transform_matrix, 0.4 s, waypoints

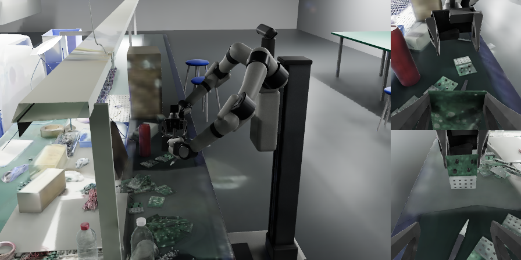R 391 -85 120, 1 96 -27, 100 0 1, 76. L 403 46 135, -7 -97 -23, -99 9 -7, 54. Camera 492 1795 828, -10 -93 -34, -99 11 0
right matrix: -0.011 1.000 0.006 0.391 0.272 -0.003 0.962 -0.085 0.962 0.012 -0.272 0.120; gripper: 0.076
left matrix: -0.092 -0.993 -0.073 0.403 -0.225 0.092 -0.970 0.046 0.970 -0.073 -0.232 0.135; gripper: 0.054

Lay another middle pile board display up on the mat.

right matrix: -0.010 1.000 -0.006 0.396 0.135 0.007 0.991 -0.050 0.991 0.009 -0.135 0.117; gripper: 0.077
left matrix: -0.046 -0.998 -0.044 0.402 -0.090 0.048 -0.995 0.038 0.995 -0.042 -0.092 0.147; gripper: 0.044
